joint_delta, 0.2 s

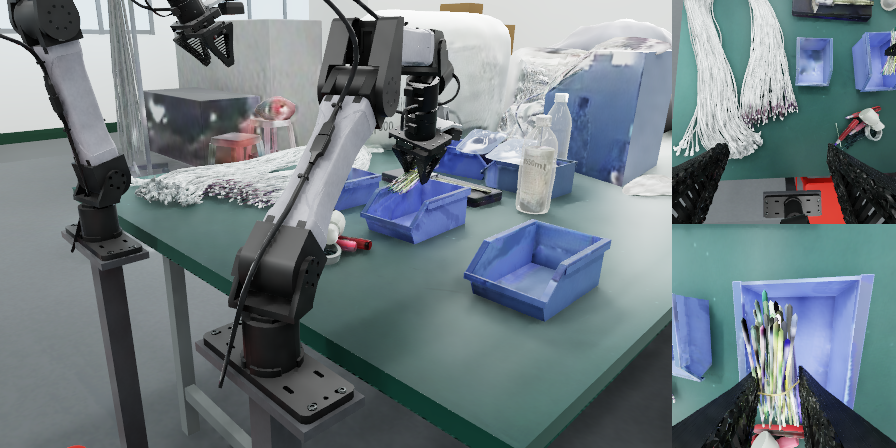R joints 21 141 138 -69 -6 21, 502 -44 105, 25 20 -95, 4 -98 -20, 35. L joints 12 78 100 -84 7 11, 279 300 313, 48 -2 -88, -3 -100 1, 94. Camera -289 -683 357, 63 70 -33, 74 -67 0

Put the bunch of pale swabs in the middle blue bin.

R501533460539479497494
